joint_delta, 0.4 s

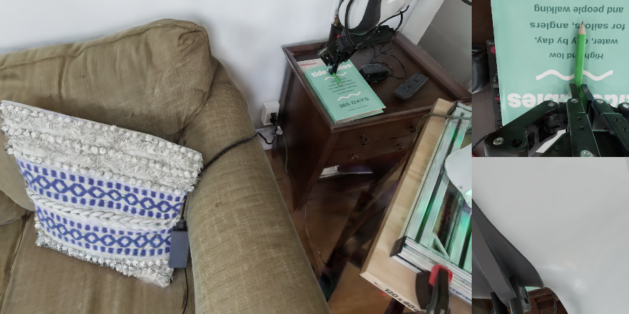R joints -17 30 -9 -136 -7 166 20, 432 -234 56, -4 -11 -99, 62 78 -11, 7. Camera 245 542 593, 35 -45 -82, -79 -61 0

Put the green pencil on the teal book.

R500500500499499502498498
